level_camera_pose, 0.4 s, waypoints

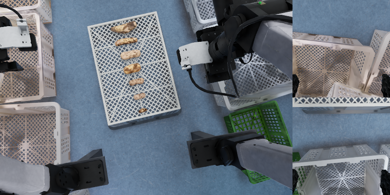R 176 514 153, -3 100 3, -20 -4 98, 93. L -377 519 175, 1 100 -1, 22 -2 -97, 93. Camera 862, 1 100 9, 100 -1 0
R544629288497600503480496598093 L406630294501600499522498403093

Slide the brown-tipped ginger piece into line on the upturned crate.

R545629286500600499480501598094 L406630294501600498522498403094
